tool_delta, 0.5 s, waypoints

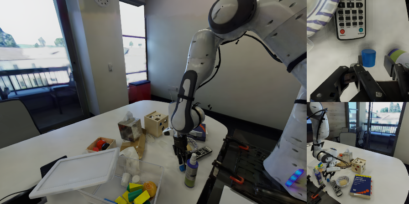R 151 563 492, 13 95 -29, 39 -31 -86, 44. Camera 603, -1 37 93, 100 2 0

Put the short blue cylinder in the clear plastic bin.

R498498518500501500499
